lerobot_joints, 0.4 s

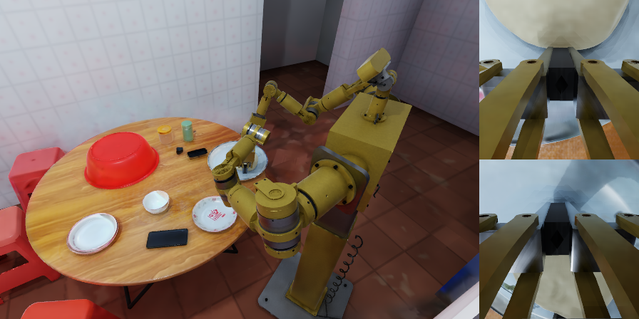R joints -50 74 86 -82 27 106 78, 553 -206 34, 21 26 -94, -81 -50 -31, 0. L joints 16 101 -5 -58 -62 72 -30, 454 -55 29, 21 -28 -94, -82 -57 -1, 0. Camera -124 826 982, 44 -63 -64, -82 -57 0
{"right_j1.pos": -50.0, "right_j2.pos": 74.3, "right_j3.pos": 85.7, "right_j4.pos": -82.4, "right_j5.pos": 26.7, "right_j6.pos": 105.6, "right_j7.pos": 78.3, "right_grip.pos": 0, "left_j1.pos": 15.8, "left_j2.pos": 100.7, "left_j3.pos": -5.1, "left_j4.pos": -57.9, "left_j5.pos": -62.1, "left_j6.pos": 72.1, "left_j7.pos": -30.2, "left_grip.pos": 0}

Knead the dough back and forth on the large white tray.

{"right_j1.pos": -51.2, "right_j2.pos": 73.4, "right_j3.pos": 86.5, "right_j4.pos": -84.2, "right_j5.pos": 28.1, "right_j6.pos": 106.5, "right_j7.pos": 78.4, "right_grip.pos": 0, "left_j1.pos": 16.2, "left_j2.pos": 100.7, "left_j3.pos": -4.9, "left_j4.pos": -59.4, "left_j5.pos": -61.0, "left_j6.pos": 71.8, "left_j7.pos": -31.6, "left_grip.pos": 0}
